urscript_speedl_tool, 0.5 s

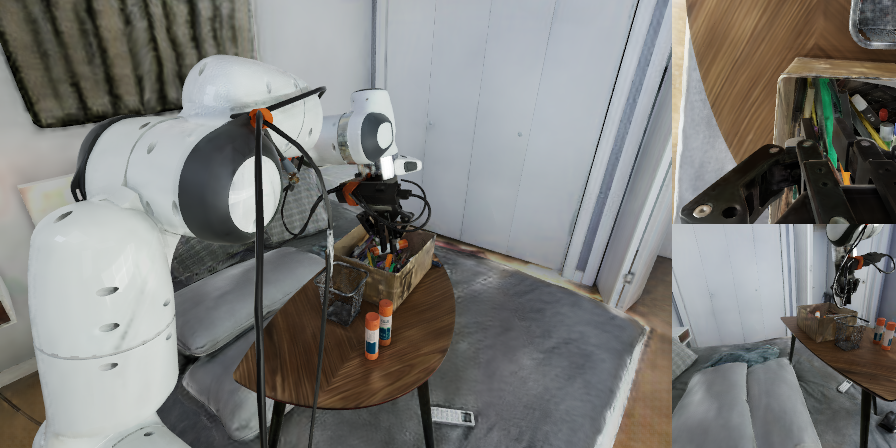R 111 453 738, 14 98 -11, -85 18 50, 20. Camera 603, -1 47 88, 100 2 0

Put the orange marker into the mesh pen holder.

speedl(in_tool([-0.103, 0.052, 0.002, 0.13, 0.01, -0.16]), a=5)
rq_move(197)
